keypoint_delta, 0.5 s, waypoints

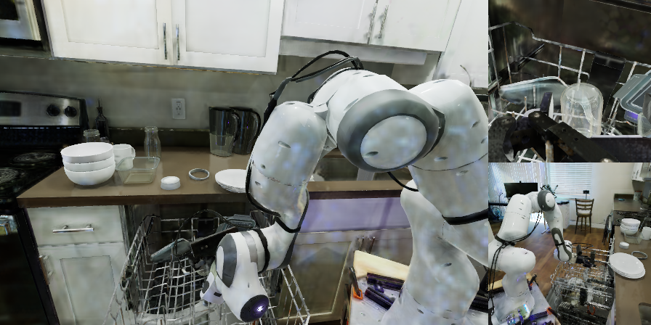R -93 537 658, -42 24 87, 88 -12 46, 85. Camera 419, 2 34 94, 100 -6 0

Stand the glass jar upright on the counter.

R469577565496501495502499501
